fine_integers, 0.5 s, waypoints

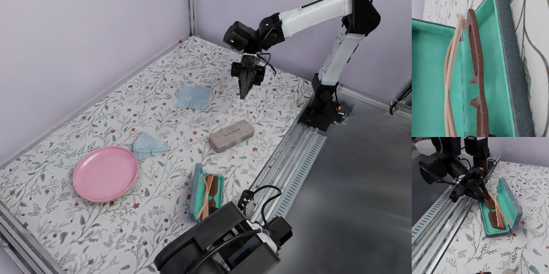R 188 -87 212, -34 88 -33, 94 35 -1, 3. L 91 201 30, 84 -29 -46, -52 -17 -84, 10. Camera -42 428 714, 36 -50 -79, -81 -58 0
18840,-8708,21234,-11351,-16303,-7965,251,9144,20065,3011,-16704,16572,-12933,975

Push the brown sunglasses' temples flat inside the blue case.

18845,-8706,21221,-11373,-16290,-7945,276,6485,18452,7360,-16708,16560,-12974,928
